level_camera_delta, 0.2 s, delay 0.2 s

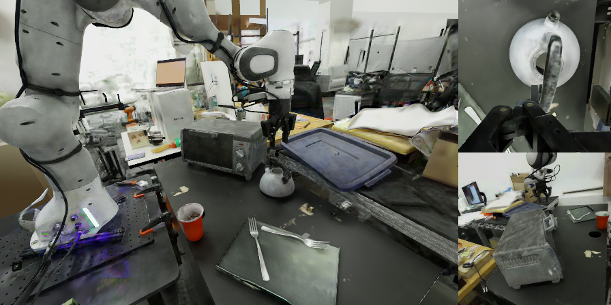R 159 274 641, 2 100 1, 88 -2 48, 56. Camera 485, -3 42 91, 100 8 0

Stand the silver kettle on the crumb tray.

R497525497498504503499
